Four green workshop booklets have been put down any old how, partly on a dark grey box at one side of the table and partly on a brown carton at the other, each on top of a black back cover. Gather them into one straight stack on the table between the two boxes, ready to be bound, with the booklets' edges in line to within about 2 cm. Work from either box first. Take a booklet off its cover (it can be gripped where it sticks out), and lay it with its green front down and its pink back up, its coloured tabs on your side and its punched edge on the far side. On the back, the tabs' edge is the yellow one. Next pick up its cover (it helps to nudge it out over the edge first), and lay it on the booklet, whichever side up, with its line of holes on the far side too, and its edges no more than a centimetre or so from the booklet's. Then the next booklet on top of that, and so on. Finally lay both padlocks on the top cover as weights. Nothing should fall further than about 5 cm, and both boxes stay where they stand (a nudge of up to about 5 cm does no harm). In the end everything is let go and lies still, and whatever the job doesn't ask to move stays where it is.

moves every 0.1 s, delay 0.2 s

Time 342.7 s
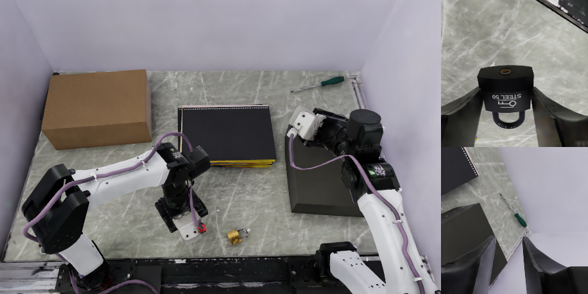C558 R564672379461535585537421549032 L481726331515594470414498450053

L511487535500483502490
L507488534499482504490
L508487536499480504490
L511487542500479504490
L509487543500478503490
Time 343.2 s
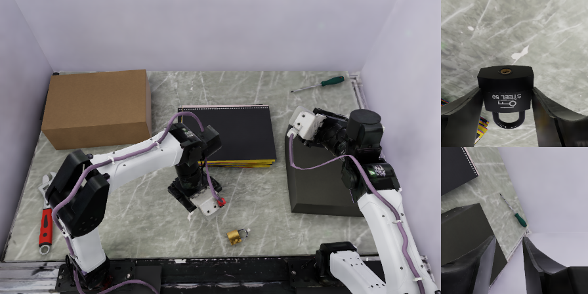C558 R564672379461535585537421549032 L488722343519594473422498437053

L506488540499479504490
L504489542500478504490
L503490542500477504490
L502490539500479503490
L500491542500478503490
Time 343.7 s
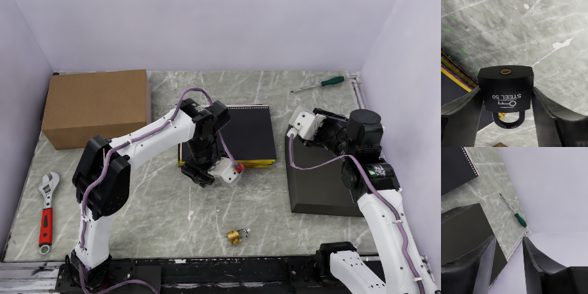C558 R564672379461535585537421549032 L495720359525594478440497420053

L499491544501477503490
L497491540501479503490
L496493542501477502490
L494493543501476502490
L493493538501479502490
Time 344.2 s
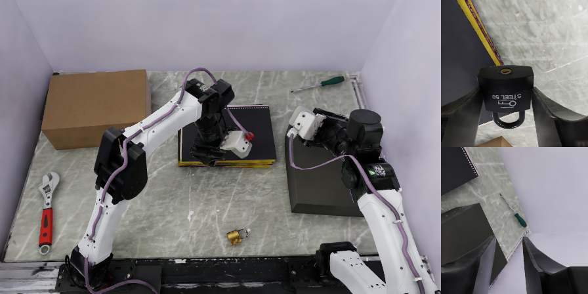C558 R564672379461535585537421549032 L500718375530594484461497408053

L492496539502478501490
L490499536502478502490
L491497527502483502490
L491502524503486502490
L490506520503488502490
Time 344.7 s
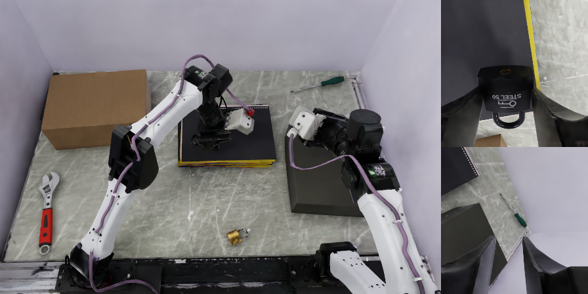C558 R564672379461535585537421549032 L501719389534594492486496401053

L492509517503491501490
L492513516504493501490
L492516514504495501490
L493511512504496501490
L495501514506497500490
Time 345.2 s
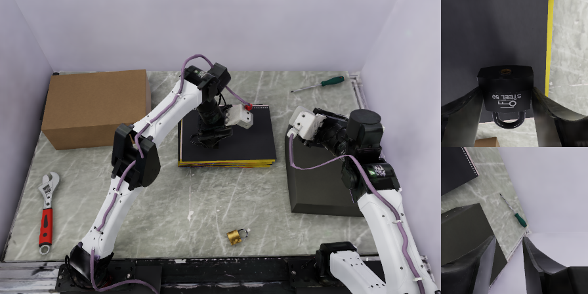C558 R564672379461535585537421549032 L501724392533594493496494400053

L496495516508498499490
L495497514507498499490
L493499512506498500490
L493500512506498500490
L493501512506498501490
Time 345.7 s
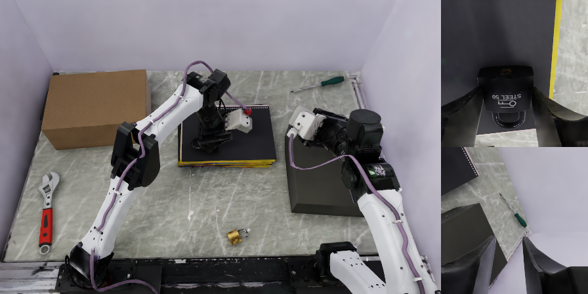C558 R564672379461535585537421549032 L501728392533594493497494400053

L493501512505498501490
L493501512505498501490
L493501512505498501490
L493501512505498501490
L493501512505498501490
L493501512505498501490
L493501512505498501490
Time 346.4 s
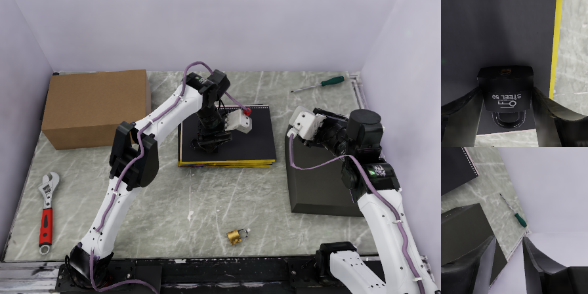C558 R564672379461535585537421549032 L501728392534594494497494400053

L494501511505498501490
L494501511504498501490
L495501510504499501490
L495501510503499502490
L495501510503499502490
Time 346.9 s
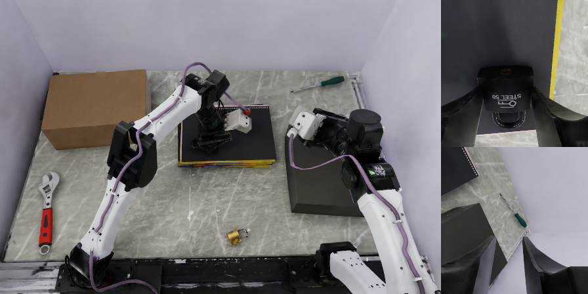C558 R564672379461535585537421549032 L501728392534594495498495400053

R497503497498499499500 L495500509503499502490
R493506494496498498500 L496500507503499501490
R485514486490496495505 L497500505503499501531
R477521479485493493505 L498500503503500501531
R473527473481492491508 L498500503503500501530
R474527470480492490505 L501495496
R482524474482494491500 L504492492
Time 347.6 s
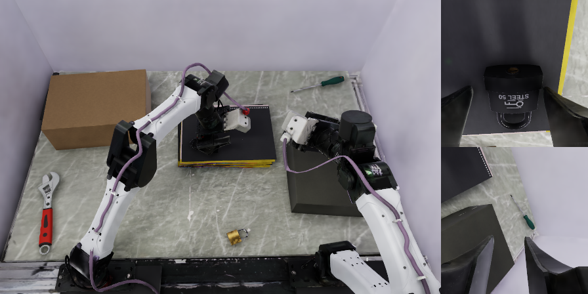C558 R559676376458543580531424557037 L499730395533594499500499400082

R483525473482494491505 L505488489
R483527472482495491500 L504483488
R483524473483495492500 L504481489
R481525471483495492505 L505473489
R482525471482496492500 L505466489
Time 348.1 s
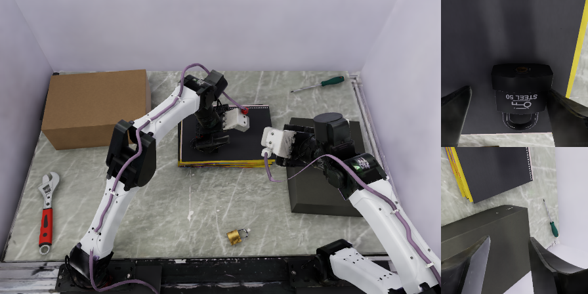C558 R549686367456563564515435575045 L499730396532595501501500400083

R482524472483496492500 L505466488498502500500
R482526470483496492500 L502470487497502500500
R483526469483497491500 L498477483495501502500
R483525468484497491500 L495481482493501502500
R482526466484497491508 L490479485494500501500
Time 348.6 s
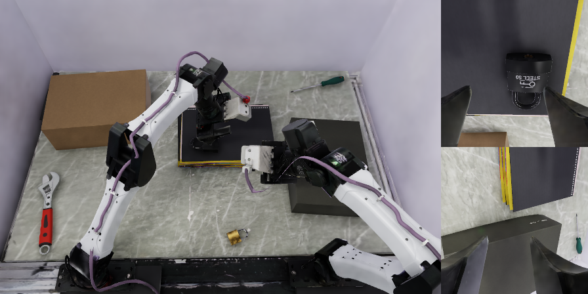C558 R540697358458579545501451587050 L500718399535593506501506400083

R483526466484497491508 L484478487495498500500
R482526465484497490506 L479477489496497499500
R490518474488499492500 L484479488497498499500
R490518473488499492505 L482468488500498497500
R489517472489499492505 L480458488503497495500
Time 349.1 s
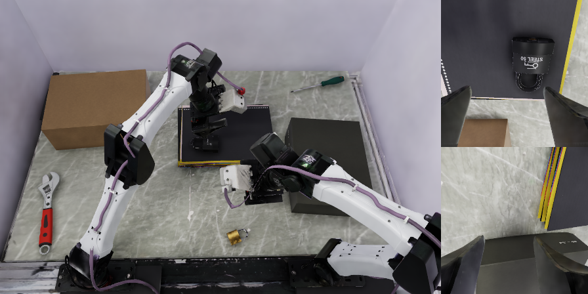C558 R531708347464590526487468594057 L495712400535593508505506400083

R484521466487497491500 L476451490506496493500
R487518471488498492500 L481456493506497493500
R488517472489499492505 L480456496508496492500
R487515471489500493505 L481460495508496492500
R483518467489498492500 L478463493507496492500
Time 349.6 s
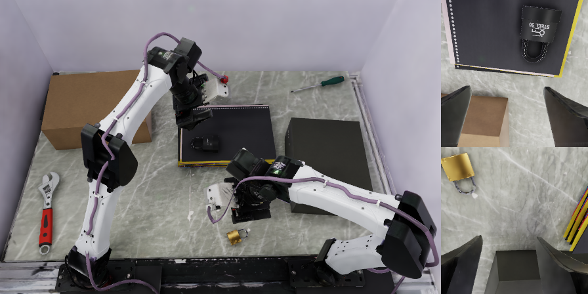C558 R525717338473595512480482596062 L485701401537591516512512402083

R486515471490499493500 L483465494507497492500
R489511475491500495500 L486464495508498491500
R490506480493501497500 L490469492507499492500
R489503482493501498500 L492474490505500492500
R490503483494500499500 L495476491505500492500
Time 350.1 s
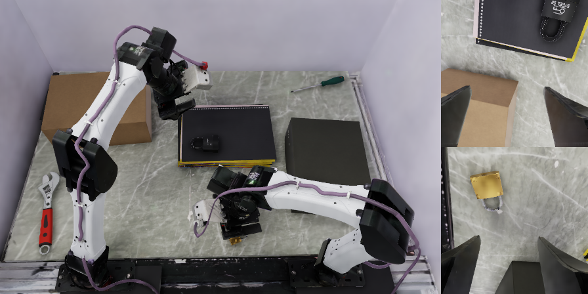C558 R521725329482598503475493597066 L474691402540587529522521405083

R492502485494500499500 L498478491504501493500
R494500487495500499500 L502481491503502493500
R495499489496500499500 L504483490502502494500
R496498490496500499500 L504485490502503494500
R496497491496500500500 L503485489502502494500
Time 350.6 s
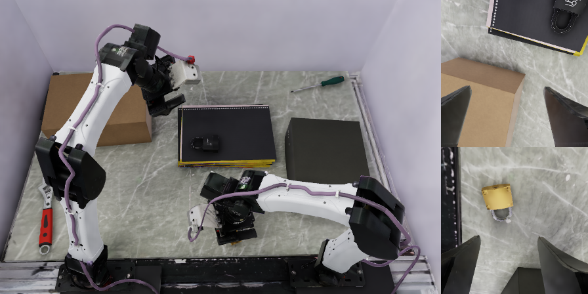C558 R519727326484599499475497597066 L468686402541584536527527407083

R496497491496500500500 L503484489502502494500
R496497491496500500500 L503483489502502494500
R497497491497500500500 L506485490502503494500
R497496492497500500500 L508488490500504495500
R497496492497500500500 L510491489500504495500
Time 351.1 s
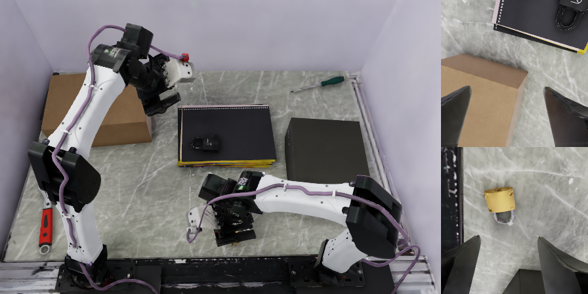C558 R518728325484599498475498597066 L465684402541582539529529409083

R498496492497501499500 L511491490499504495500
R498496492497501499500 L511491490499504496500
R499497493497500499500 L511491489499504496500
R502498494497500498500 L509491490499504496500
R505500496498500498500 L507491491500503497500
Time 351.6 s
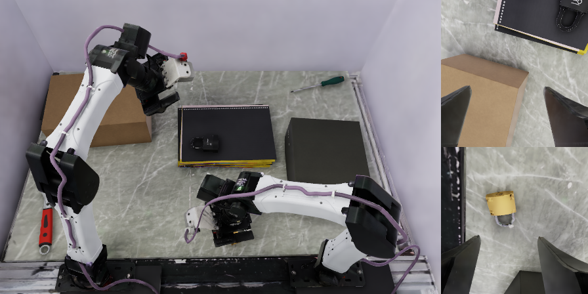C558 R516727325483599498475498597066 L465683402543581540530529409083

R504500498 L506493492
R503500499 L504496495
L502499498
L501502500
L500503501
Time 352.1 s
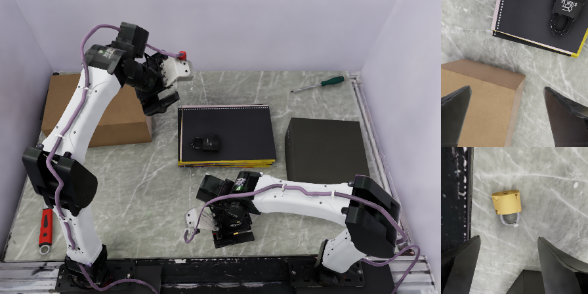C558 R517727323485599495475501597066 L467680400546579539529529409083

L500503502
L500502502
L500502502
L500502502
L499502503
L499502503
L499502503
L499502502
L500502502
L500502502
L500502502
L499502502
L499502502
L499502502
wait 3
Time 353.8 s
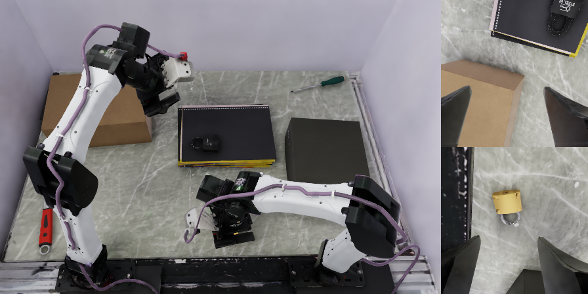C558 R517727323485599495475501597066 L467681400546580538528528408083

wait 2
R500504500
R500509500
R500519499
R500528498
R499535498500500499494
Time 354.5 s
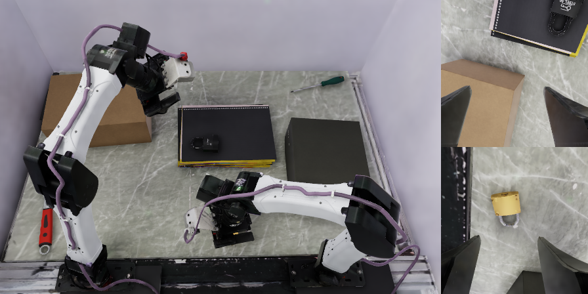C558 R517728323484599496475500597066 L467681400546580538528528408083

R497539499500500499494
R497536499500500499495
R498531500
R497521501
R498515501
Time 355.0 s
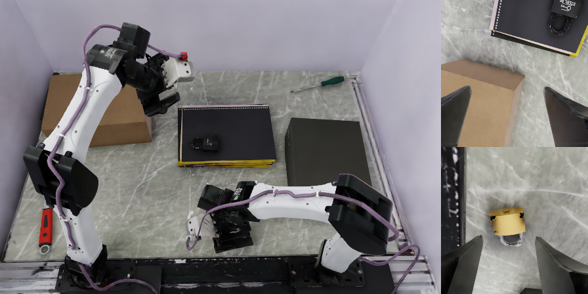C558 R517738322485599495474501597061 L467681400546580539528528408083

R499511500500501499460
R502510499499501498460
R504509499499501497460
R505509498499501497463
R504509498499501497463
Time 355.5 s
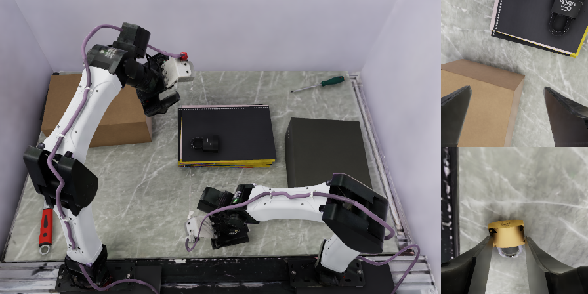C558 R516741323482598497474499597038 L467681400546580539528528408084

R504509498499501497463
R504509498499501497490
R504509498499501497490
R504509498499501497490
R504509498499501497490
R504505498499501497490
R504501498499500497490
R504489498499500497490
R504478498499500497490
R504466498499500497490
R500455500
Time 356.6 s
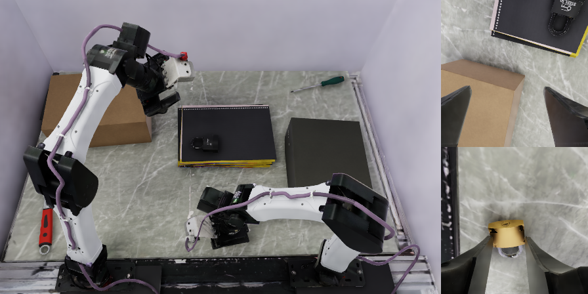C558 R516741323483598496475499597038 L467681400546580539528528408084

R498456500
R500461500
R504474498
R504482498
R502486499
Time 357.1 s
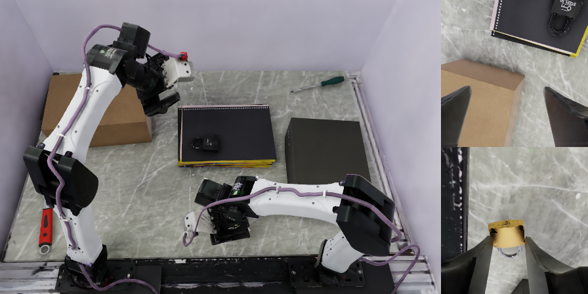C558 R516731323484599496474500597038 L467681400546580539528528408084

R499486500
R497486501
R497486501
R496487501
R498491501
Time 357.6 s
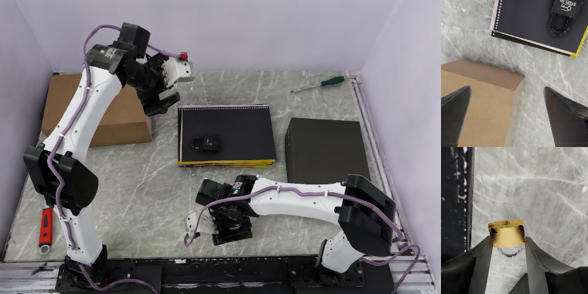C558 R518730322487599495475502597038 L467681400546580539528528408084

R500496500
hold
hold
hold
hold
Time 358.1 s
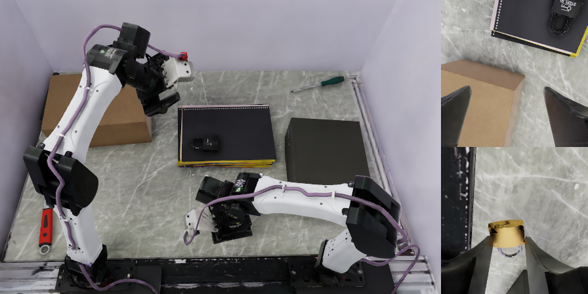C558 R517727323485599496474500597038 L467681400546580539528528408084

hold
R500499508500503499490 L494495498502499499500
R500497515500505499490 L488491496503497499500
R501493529500509499490 L480485493506496498500
R502491540499513498490 L471480489508494497500
R504494540499512497490 L469479490508493497500
R506496540498512496490 L474481492508494497500
R508497539498511496490 L481487495506496497500
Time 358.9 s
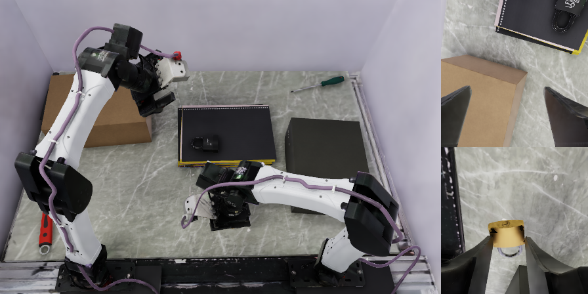C558 R516723330483598498484499599038 L463677398546577544532532411084

R509496543498511496490 L484496495504496498500
R507498535498508496490 L487500496502497498500
R509499536498508497490 L491501496
R510501536498509497490 L494500497
R511501542498511497490 L496502497
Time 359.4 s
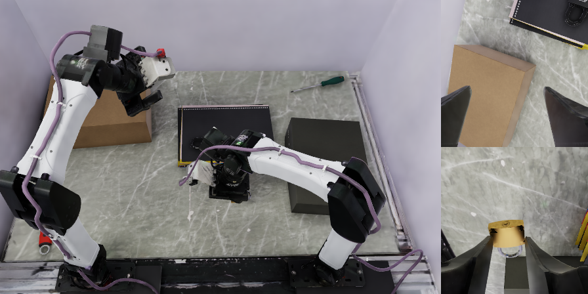C558 R517720346484599500502500600038 L456672397545573552537538415084

R510502536498509497490 L496503497
R511502537498509498490 L496504497
R513503536498509498490 L496503497
R514502541498511498490 L496502497
R512503535499509498490 L498500498
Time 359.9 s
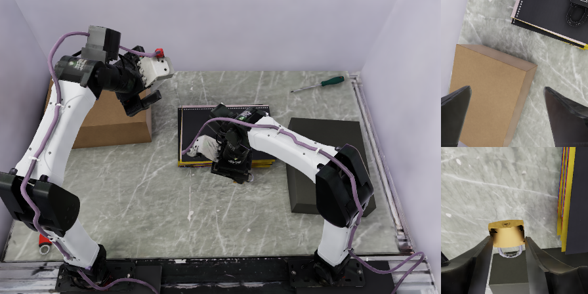C558 R519718360485599502516500599038 L456672397545572553537539416084

R514504536498510498490
R514504536498510498490
R514504541498511499490
R513505534498510499490
R516507534498511499490
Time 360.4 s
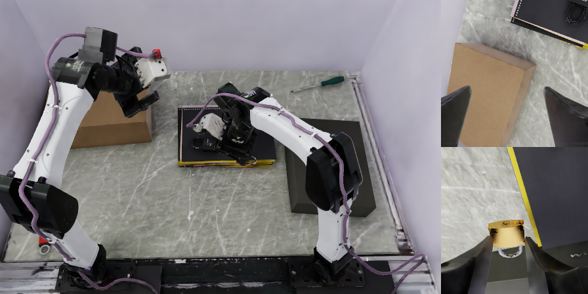C558 R522717375485599505528499596038 L455672396546571553538538416084

R515506535497511499490
R514506541498512499490
R514512540498512499490
R516518533497511499490
R515519522496509499490
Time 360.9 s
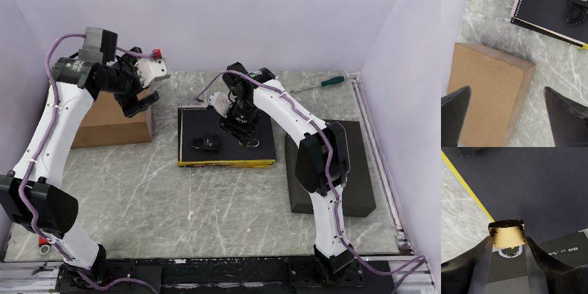C558 R525716391484598509541498591038 L455672396546571553538538416084

R510521513497506499490
R507521508498504499490
R504521505498502499490
R504522505
R504525504
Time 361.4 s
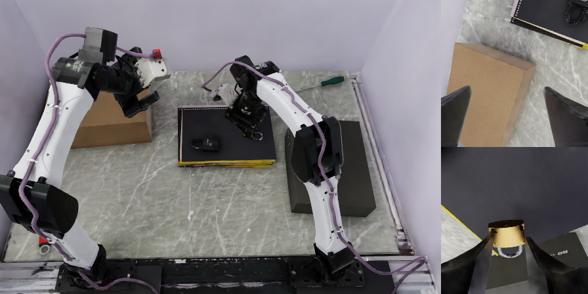C558 R529720399485598509549499587038 L455672396546571553538538416084

R505527502498502499490
R505527502498502499490
R505526502
R505521503
R505520504
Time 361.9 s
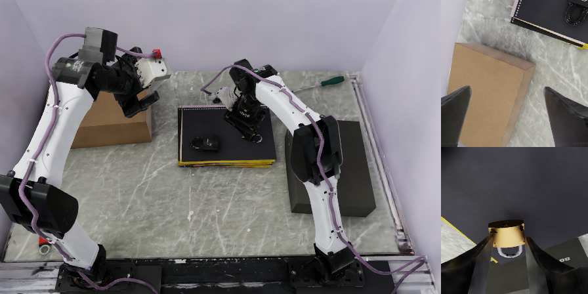C558 R529724399485599509550500587038 L455672396546571553538538416084

R505518503
R505515502
R506514502
R506514501
R506514501
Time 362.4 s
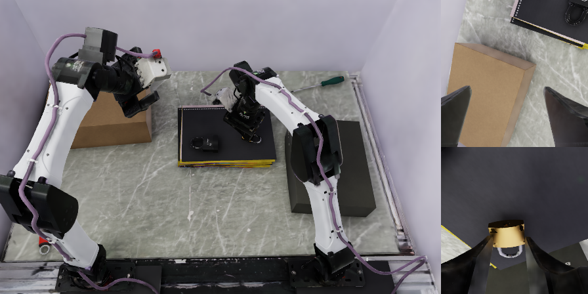C558 R528726399485598510550499587038 L455672396546571553538538416084

R505513500
R503510501
R503506501
R501502501
hold
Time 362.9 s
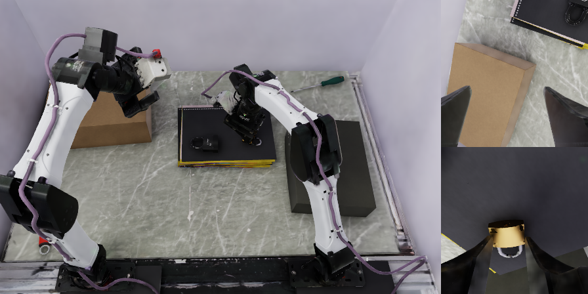C558 R529729399486599508550500587038 L455672396546571553538538416084

hold
R500500500
R500501500
R500502500
R500503500
R500503500500500500525
R500503500500500500525
R500502500500500500524
R500499499
R501490499
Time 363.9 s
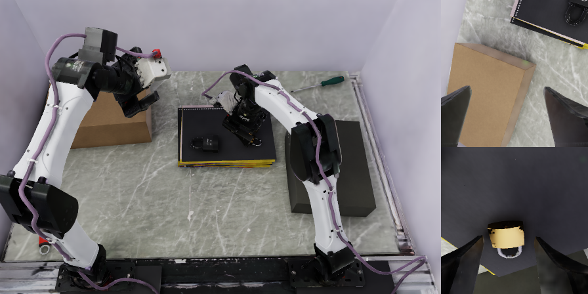C558 R529730400486599508550500586059 L455672396546571553538538416084

R500481499
R502467498
R503454498501500501500
R512446493503502502500
R520442488504503503500
